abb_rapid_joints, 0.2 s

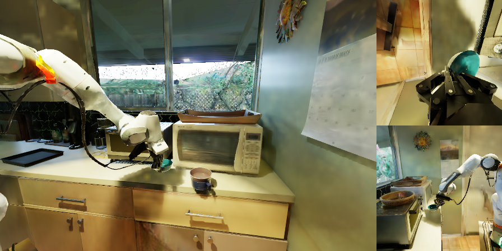R joints 14 6 -24 -131 24 151 39, 584 -86 301, 28 10 -95, 89 35 30, 5. Camera 25 -580 689, 86 48 -19, 49 -87 0
MoveAbsJ [14.4,5.8,-24.3,-131.0,24.3,151.2,38.9], vmax, fine, tool0;
g_MoveTo 4.6;

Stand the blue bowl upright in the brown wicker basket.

MoveAbsJ [14.7,4.8,-24.7,-130.6,22.1,149.6,41.6], vmax, fine, tool0;
g_MoveTo 0.3;
